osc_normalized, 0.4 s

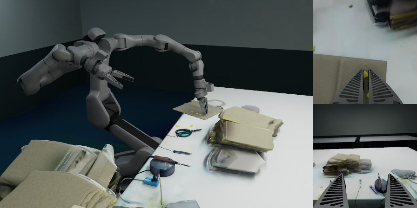R 352 -334 385, 93 0 -38, -1 -100 -3, 119. L 655 295 30, 24 -7 -97, -30 -95 -1, 13. Camera 997 -1668 808, -32 88 -34, 94 34 0

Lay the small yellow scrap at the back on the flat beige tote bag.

[0.000, 0.000, 0.000, 0.000, 0.000, 0.000, -0.98, -0.018, -0.069, 0.038, -0.002, 0.012, -0.002, 0.38]
